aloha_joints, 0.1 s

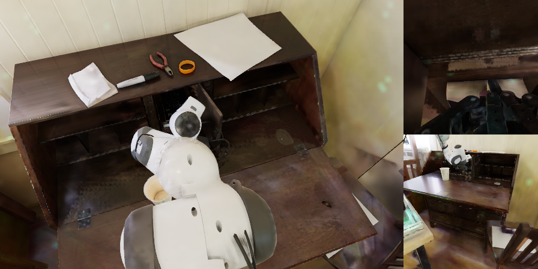R joints 15 49 6 -94 23 183 -28, 781 251 23, 58 24 -78, -39 92 0, 0. Camera 197 69 837, 55 9 -83, 15 -99 0
[0.270, 0.856, 0.097, -1.638, 0.405, 3.188, -0.481, 0.00]

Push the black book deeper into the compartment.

[0.278, 0.872, 0.085, -1.619, 0.393, 3.176, -0.457, 0.00]
